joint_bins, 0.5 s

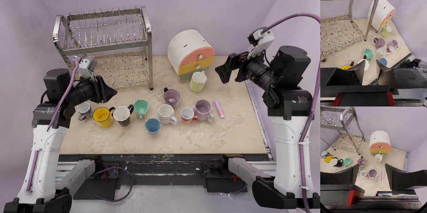R joints 0 61 88 -43 -22 -5, 301 -241 421, 89 37 -26, 39 -92 -1, 89. L joints -1 53 67 -41 31 -5, 262 205 317, 73 -54 -41, -45 -84 31, 35. Camera -114 10 858, 49 -1 -87, 0 -100 1

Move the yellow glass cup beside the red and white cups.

128 128 128 128 128 128 255 135 141 122 101 128 184 98
